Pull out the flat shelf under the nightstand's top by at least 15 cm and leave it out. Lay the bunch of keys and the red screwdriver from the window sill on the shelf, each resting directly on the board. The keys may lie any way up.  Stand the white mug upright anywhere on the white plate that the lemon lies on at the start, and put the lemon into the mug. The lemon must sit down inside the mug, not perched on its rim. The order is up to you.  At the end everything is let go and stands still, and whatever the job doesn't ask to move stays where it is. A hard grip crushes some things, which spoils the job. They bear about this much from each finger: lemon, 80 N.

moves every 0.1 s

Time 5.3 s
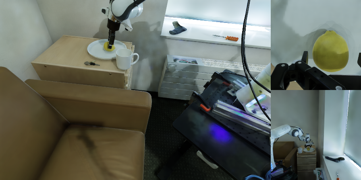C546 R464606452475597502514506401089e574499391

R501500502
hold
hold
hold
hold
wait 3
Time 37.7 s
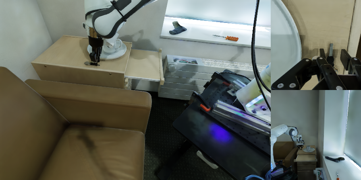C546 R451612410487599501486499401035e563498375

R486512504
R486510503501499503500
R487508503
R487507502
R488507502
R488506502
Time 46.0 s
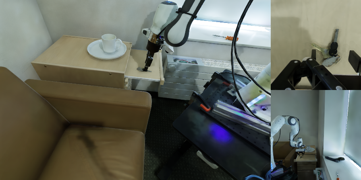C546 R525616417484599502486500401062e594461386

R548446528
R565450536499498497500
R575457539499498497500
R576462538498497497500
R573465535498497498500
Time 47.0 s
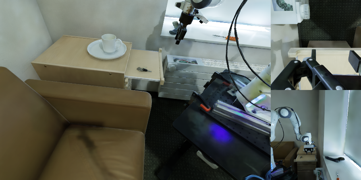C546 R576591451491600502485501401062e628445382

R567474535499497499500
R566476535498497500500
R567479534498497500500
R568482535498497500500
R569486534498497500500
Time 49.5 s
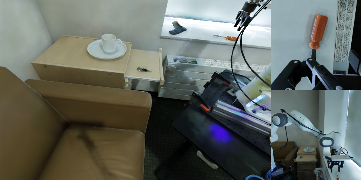C546 R696584499502600500487500401062e665467396

R494503505500496502500
R494503504500497502500
R495503504
R496502503
R497501502
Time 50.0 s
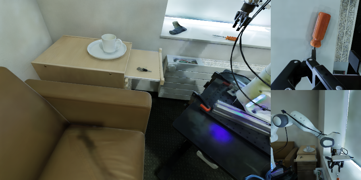C546 R695585501502600500491500400062e665468396

R498500501
R498499500
R499499499
hold
hold
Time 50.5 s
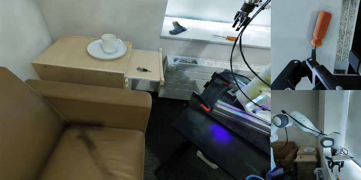C546 R695585501500600500490500400062e665469397

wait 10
R505506502500505500500
R511514506500511500500
R518526510500518500500
R525538515500524500500
R522545517500519499500
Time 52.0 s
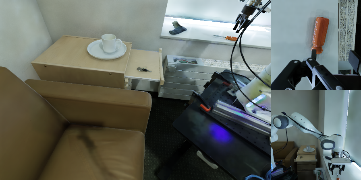C546 R699590501498600499476499403062e667472398

R518548517500513498500
R511542516500507498500
R506534516501505497500
R505522515502504497500
R506515514502503496500
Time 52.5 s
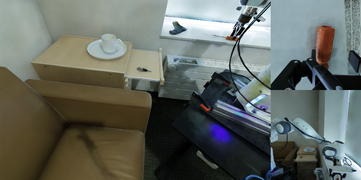C546 R700602502497600498471497404062e669482402

R506509512502503496500
R507507511502503496500
R506507510502503496500
R506506510501503496500
R506506509501503497500
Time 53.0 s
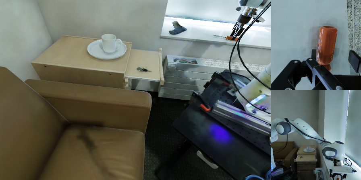C546 R701603503497600498470498405062e669483403

R506506509501503497500
R506506508501503497500
R504506507501502497500
R502505506
R502502504
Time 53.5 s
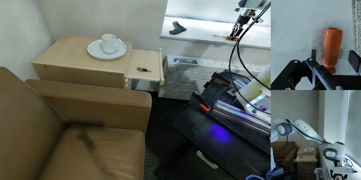C546 R701605505499600499468499405062e668485404

R502500502
R502499500
R502499499
R501499498
R500500498
R500500498
R500500498
R500500498
R500500498
hold
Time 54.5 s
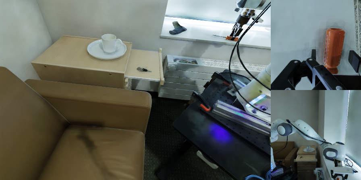C546 R702605505500600500468500405062e668485404

hold
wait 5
R499498500
R499498500
R499498500500500500460
R499498500500500500460
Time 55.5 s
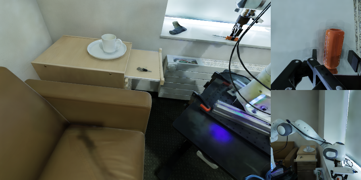C546 R702605505500600499468500405055e668485404

R500498499500500500460
R500498499500500500460
R500498499500500500461
R500499499500500500470
R500499499500500500471
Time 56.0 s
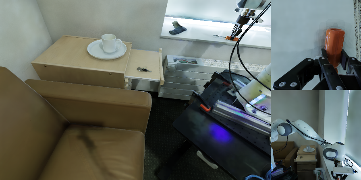C546 R702605505500600500468500405029e668485404

R500499499500500500471
R500499499500500500471
hold
hold
hold
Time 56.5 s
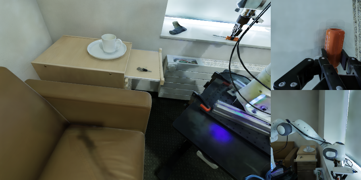C546 R702605505500600500468500405029e668484404

hold
R500488501
R500477501
R490456497500498500490
R480439491499497500490
R456445479498488501490
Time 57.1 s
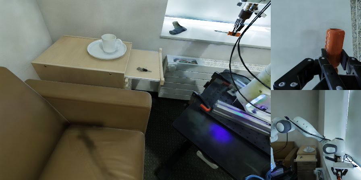C546 R700594506501600502470502405029e666478401

R436457468497480501490
R421476459497474500490
R415490454497472500490
R416497454498471499490
R418498455499471499490
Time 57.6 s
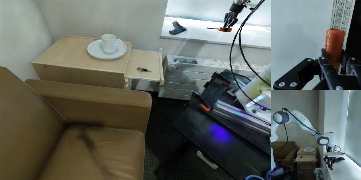C546 R670586495499600499499499400029e658460393

R420496458500471499490
R422493460500471499490
R423492462501472499490
R424492464501473499490
R424494467501474499490
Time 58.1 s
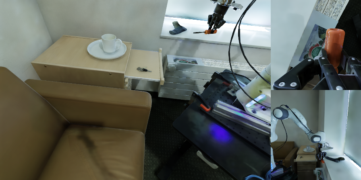C546 R637586481500600499533499406029e648451387

R424495469501475499490
R423497473501474499490
R422499475501474500490
R421502479501473500490
R421505482501472500490
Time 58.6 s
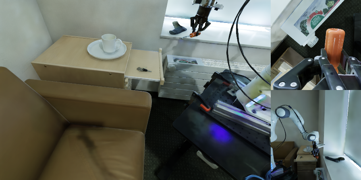C546 R605587469501600498561498421029e638447385

R420510487502471500490
R418514491501470501490
R417522496501468501490
R415529501500467502490
R414536509499468502490
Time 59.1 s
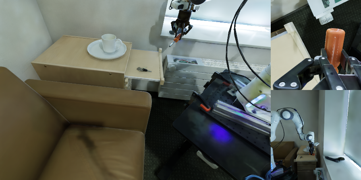C546 R575591460502600501587498450029e629451389

R413541514499470502490
R417544517499472502490
R422547517498474501490
R438551518498479500490
R451555519498483499490
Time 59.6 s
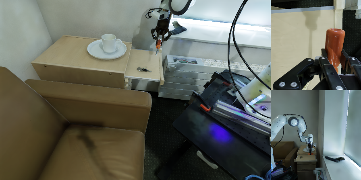C546 R546604458499600501598501481029e619465400

R469555519499489499490
R482554519499493498490
R491545518500496498490
R495537518
R496527517
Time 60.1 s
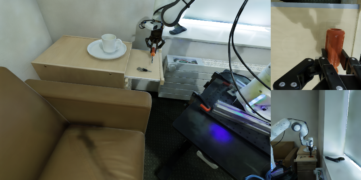C546 R541618459500600499599500488029e613477406

R496521517
R496516516
R496514514
R497512513
R497511513
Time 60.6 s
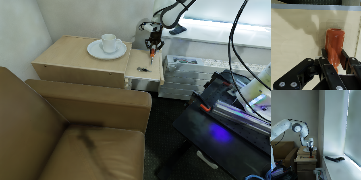C546 R540621460500600499599500488029e612480407

R498511513
R498511513
R498511513
R497510511
R497507508
R497503505
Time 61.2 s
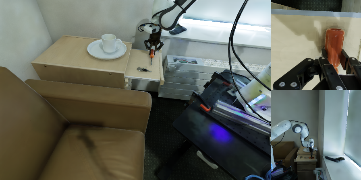C546 R540623463501600501599499489029e611482408

R499500502
hold
R501500498
R502500498
R502500498
R502500498
R502500498
R502500498
R502500498
R502500498
R502500498
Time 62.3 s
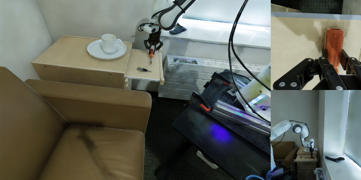C546 R539623464500600501599500489029e610483408

R502500498
R502500498
R502500498
R502500498
R502500498
R501500498
R501499498499500500534
R501499498499500500534
R501499498499500500534
